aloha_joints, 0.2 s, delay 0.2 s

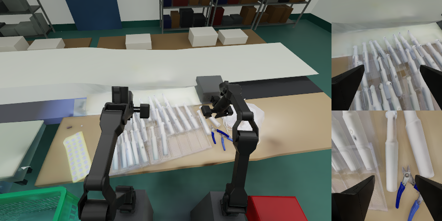R joints -2 129 117 -75 -14 -14, 453 -206 102, 7 23 -97, 22 -95 -21, 62. L joints -1 70 74 -44 -1 1, 354 230 287, 76 1 -65, -1 -100 -2, 86. Camera -117 62 843, 64 1 -77, 2 -100 1
[-0.011, 1.229, 1.292, -0.776, -0.016, 0.014, 1.00, -0.042, 2.246, 2.048, -1.305, -0.239, -0.247, 0.72]

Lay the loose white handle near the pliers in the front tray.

[-0.011, 1.229, 1.292, -0.776, -0.016, 0.014, 1.00, -0.035, 2.252, 2.016, -1.263, -0.239, -0.241, 0.63]
